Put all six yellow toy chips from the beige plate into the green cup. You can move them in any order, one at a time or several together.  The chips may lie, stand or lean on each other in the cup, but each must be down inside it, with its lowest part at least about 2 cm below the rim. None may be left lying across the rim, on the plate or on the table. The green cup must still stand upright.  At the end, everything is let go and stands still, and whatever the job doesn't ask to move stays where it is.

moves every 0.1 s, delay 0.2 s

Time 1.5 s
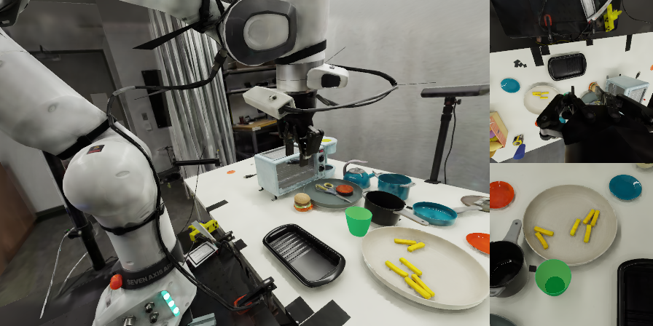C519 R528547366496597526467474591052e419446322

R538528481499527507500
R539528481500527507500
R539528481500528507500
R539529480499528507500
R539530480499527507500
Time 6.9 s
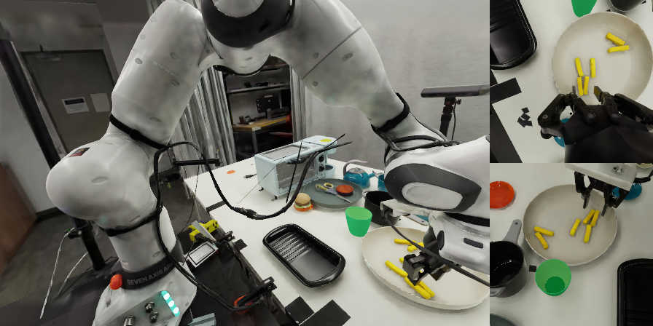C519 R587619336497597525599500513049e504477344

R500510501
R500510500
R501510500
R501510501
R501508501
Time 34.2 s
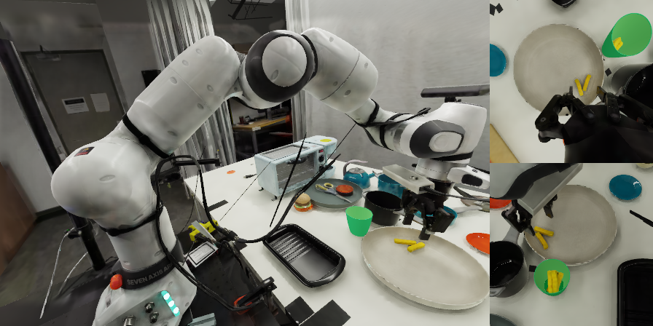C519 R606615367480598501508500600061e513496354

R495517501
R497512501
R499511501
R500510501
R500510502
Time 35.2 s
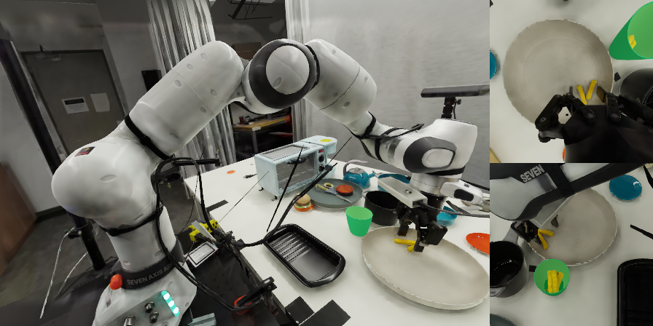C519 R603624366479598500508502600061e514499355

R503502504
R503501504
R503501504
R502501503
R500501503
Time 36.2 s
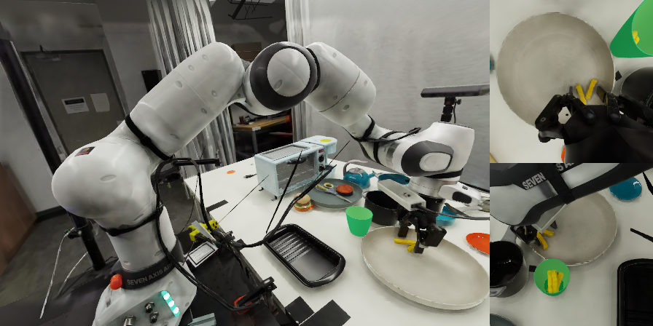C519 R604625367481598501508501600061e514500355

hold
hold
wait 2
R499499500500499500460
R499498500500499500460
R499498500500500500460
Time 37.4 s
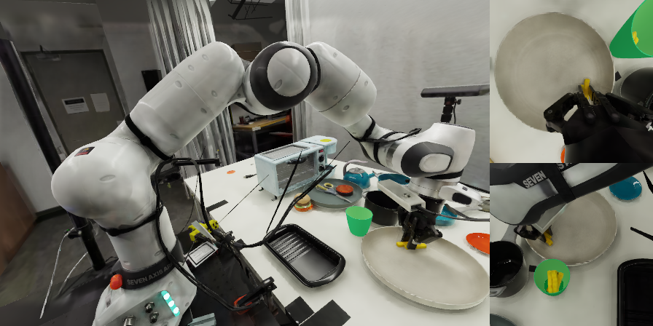C519 R604625367481598502508500600020e514500354

R500500499500500500480
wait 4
R500485501499503498490
R500470501497505495490
R495458505495510490490
R489452508493514486490
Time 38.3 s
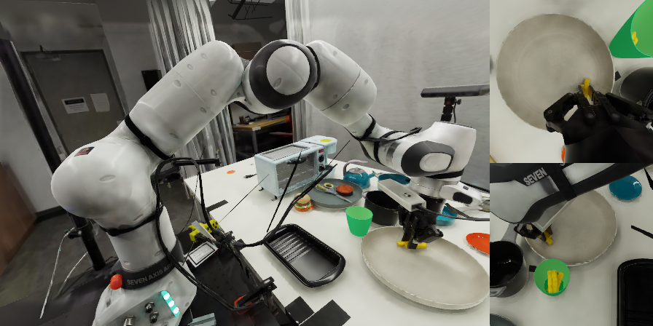C519 R605624367482598502508499600020e513497355

R478453514491517484490
R470456517491518483490
R463463520490519483490
R461467520490519482490
R460473522490519482490
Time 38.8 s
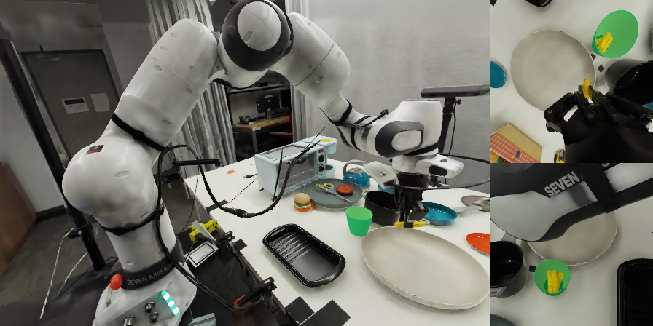C519 R603609373501600497525502597020e503481361

R460477524491518482490
R463482524492517483490
R469486521493515484490
R476488518494513486490
R487490510495509490490
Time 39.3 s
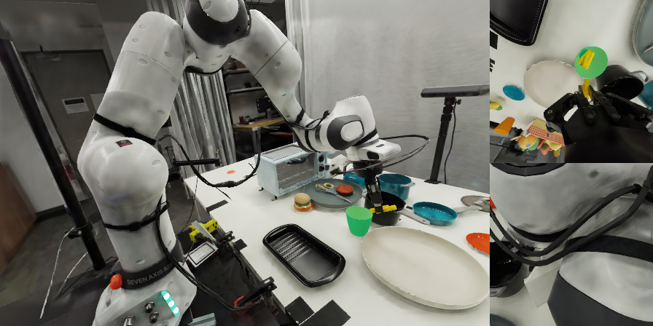C519 R590601383521597484547504588020e486469373

R493492508496507491490
R497492507496506491490
R499493508496505491490
R500495510496505492490
R502496510496504492490
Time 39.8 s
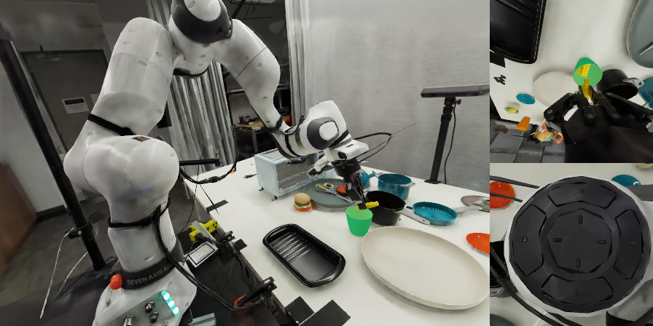C519 R581600387529593477557503582020e476467380

R504497510496503492490
R506497509496503492490
R506497509496503493490
R509497508496502494490
R511496506497501494490
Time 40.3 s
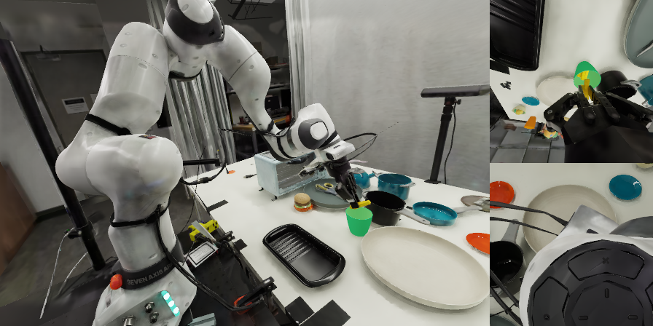C519 R577600389531591474562501579020e472467384

R513495505497500495490
R514495504497499495490
R513495504497499496490
R513495505497499496490
R511496505498499497490
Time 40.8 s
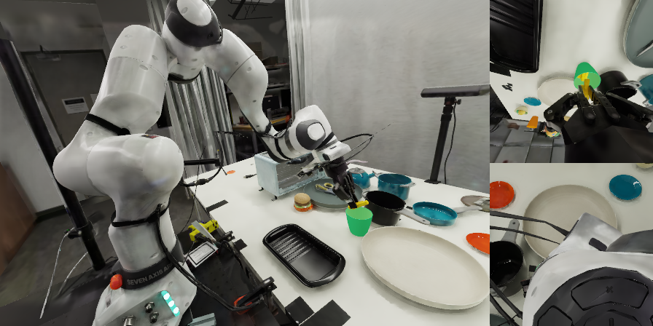C519 R577600390533590473563500578020e470468386

R510497505498500497490
R507499503
R504500501
hold
hold
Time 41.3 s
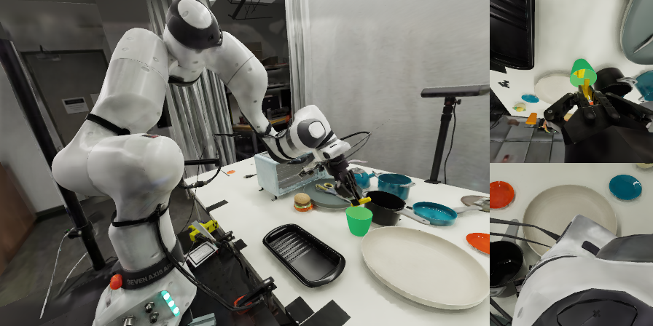C519 R580599391536589471563500578020e470469387

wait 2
R498499500
R498499500
R498499500
R498499500
R498499500
R498499500
R498499500
R498499500
R498499500
R498499500
R498499500
R498508501
R498517502499500499490
R498526501
R499534500
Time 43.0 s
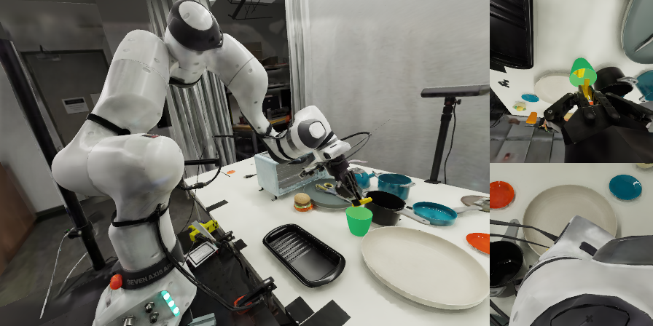C519 R580600391536588470563500578020e470471389

R502535500
R506534500
R508528500
R510523500
R510517501501500498514
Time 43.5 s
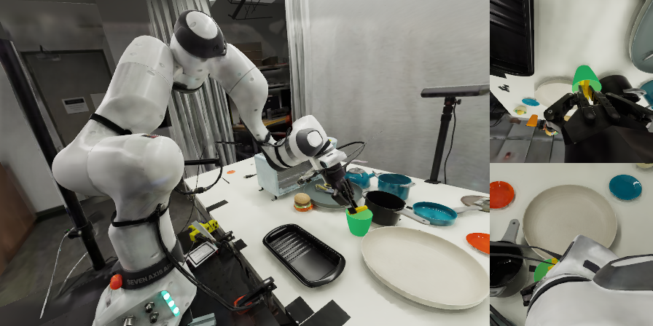C519 R577608391536588469563502578020e471474391

R509513502502500498507
R509511503502500498507
R508510503
R507510502
R507511502
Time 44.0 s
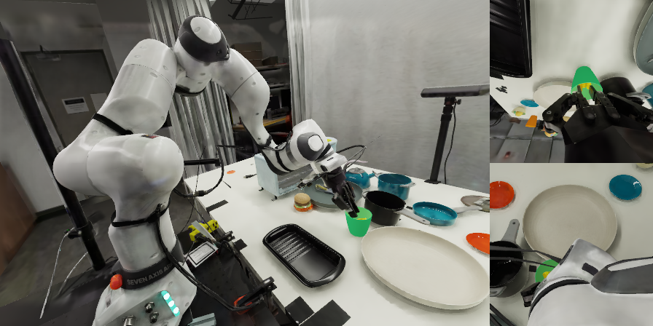C519 R578610391536588468562503578027e472477393

R506510501
R505507501
R504504501
R502501501
R500485501
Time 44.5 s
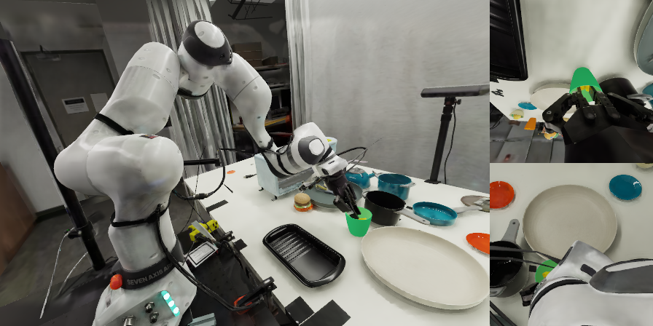C519 R579613391537588469563500578027e473478393

R499471500
R499459498504499505500
R496451497507499511500
R497448493511500517500
R499448490515500520500
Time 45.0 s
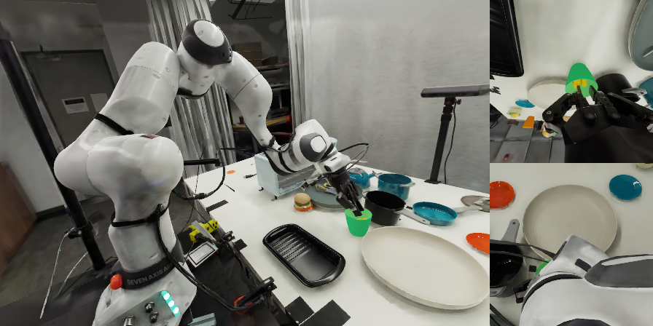C519 R583607392537588471563499578027e475475389

R503449488517499521540
R506452486517499521540
R500466492512498516540
R495480499507498510540
R488493505502498506539
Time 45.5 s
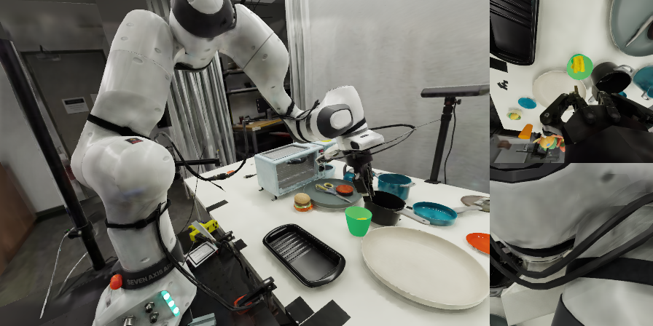C519 R588592386518597486564499577044e480465373

R485500507500498504529
R486501505500499504520
R488500501499499503510
R491498498
R493497498
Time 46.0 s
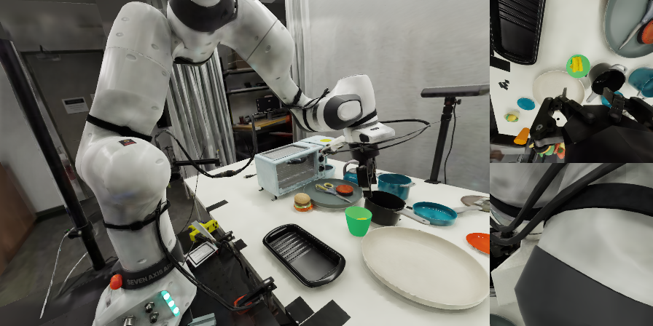C519 R587590387513599491563499578087e481463369

R495497498
R496496498
R497497498
R498498497
R499499498
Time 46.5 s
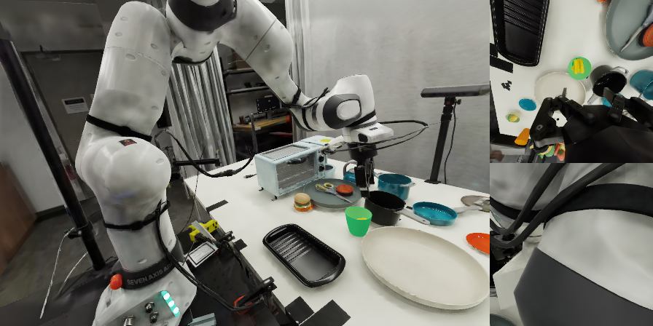C519 R586589387512599491562500578087e481463369

hold
hold
hold
hold
hold
hold
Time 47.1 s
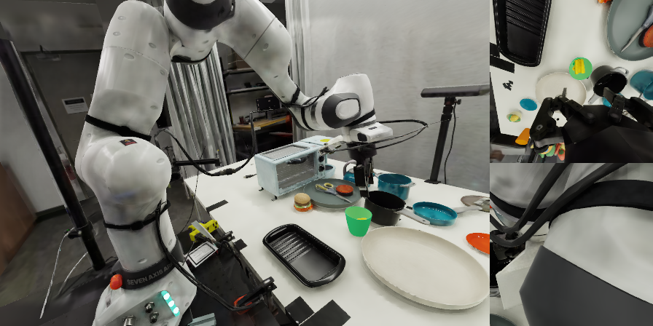C519 R585589387511599491562500578087e480462369

hold
hold
hold
hold
hold
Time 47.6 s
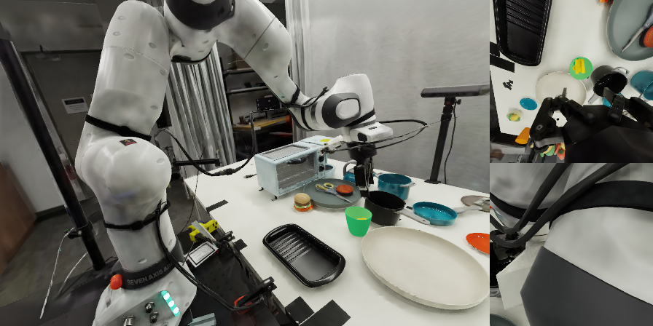C519 R585589387512599490562500579087e480462369

hold
hold
hold
hold
hold
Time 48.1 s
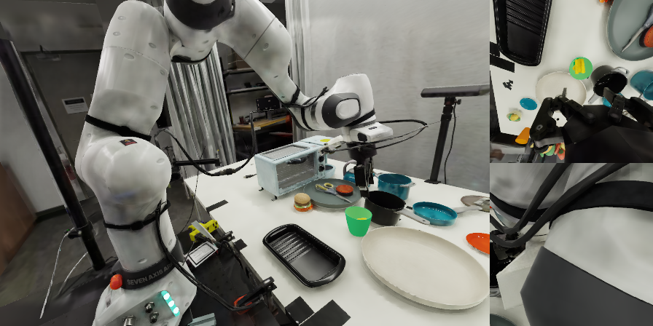C519 R585589387512599490562500579087e480462369

done
